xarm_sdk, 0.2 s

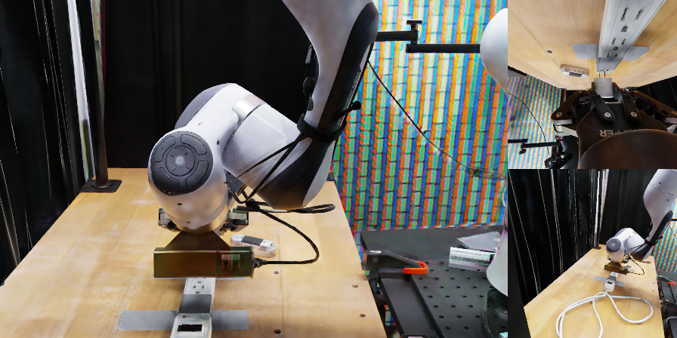R 493 -123 73, 2 -79 -61, 100 3 -1, 42. Camera 390 681 468, 3 -94 -34, -100 -3 0
arm.set_servo_cartesian([492.7, -123.1, 73.1, -179.4, 52.1, 92.3])
arm.set_gripper_position(406)

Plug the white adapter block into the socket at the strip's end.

arm.set_servo_cartesian([498.4, -124.2, 70.8, -179.5, 52.3, 92.2])
arm.set_gripper_position(21)
